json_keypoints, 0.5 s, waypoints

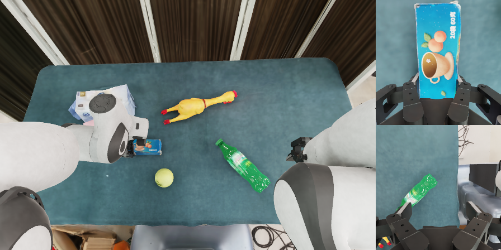R 335 -259 306, 1 1 -100, -100 2 -1, 85. L 506 217 35, 0 0 -100, -100 0 0, 49. Camera 208 -25 866, 43 4 -90, 3 -100 -3
{"right": {"points": [333.4, -259.3, 425.8, 387.6, -259.9, 306.6, 282.7, -257.4, 305.1]}, "left": {"points": [505.7, 216.7, 155.3, 471.4, 217.0, 35.2, 540.5, 217.0, 35.4]}}

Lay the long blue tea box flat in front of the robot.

{"left": {"points": [505.7, 216.7, 156.5, 467.0, 216.9, 36.4, 544.8, 217.0, 36.5]}}
